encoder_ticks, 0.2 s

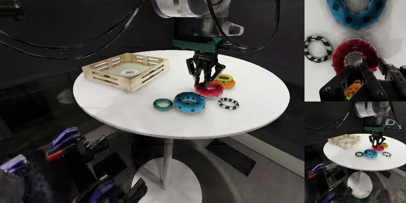R joints -1 27 -5 -110 2 138 -7, 624 -62 23, -1 1 -100, -1 100 1, 29. Camera 163 -321 262, 56 65 -52, 75 -67 -2
2041,2357,1986,791,2073,3621,1972,29

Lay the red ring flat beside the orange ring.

2038,2356,1988,793,2076,3619,1967,0
